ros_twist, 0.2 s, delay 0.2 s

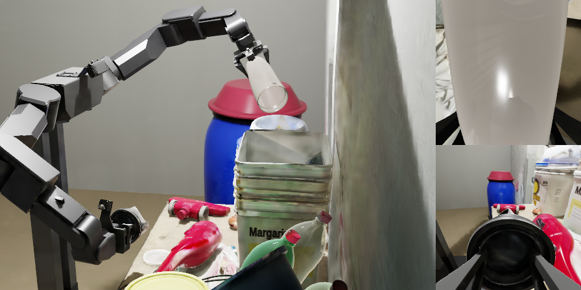R 329 -357 175, 8 99 -8, 100 -8 0, 51. L 542 349 474, 40 22 -89, -86 -24 -45, 79. Camera 956 -1675 882, -25 91 -31, 96 27 0

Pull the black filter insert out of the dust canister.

right_twist: {linear: {x: 0.001, y: 0.003, z: 0.002}, angular: {x: 0.00, y: 0.02, z: 0.01}}
right_gripper: {position: 0.092}
left_twist: {linear: {x: 0.007, y: -0.006, z: 0.010}, angular: {x: 0.05, y: 0.02, z: 0.00}}
left_gripper: {position: 0.038}
